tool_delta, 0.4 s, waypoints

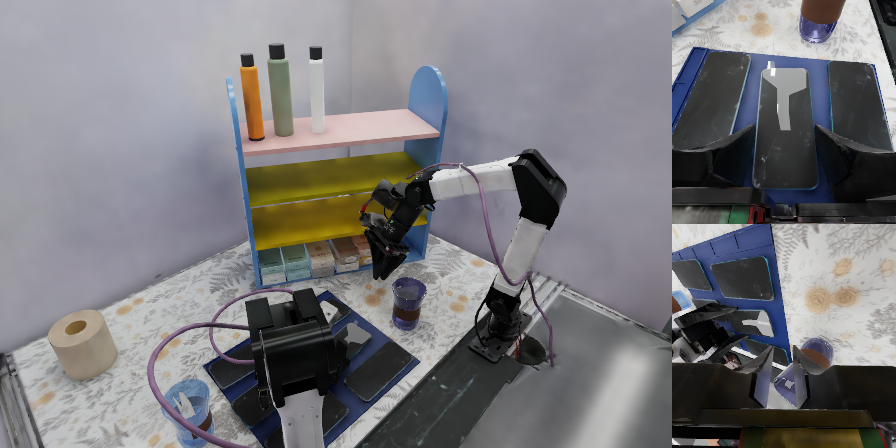R 107 642 773, -49 86 -14, 73 50 47, 24. L -6 727 602, 63 33 70, 75 -3 -66, 74. Camera 750, 0 54 84, 100 0 0

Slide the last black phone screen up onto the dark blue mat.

R489490529502492488501 L498497507500499501512
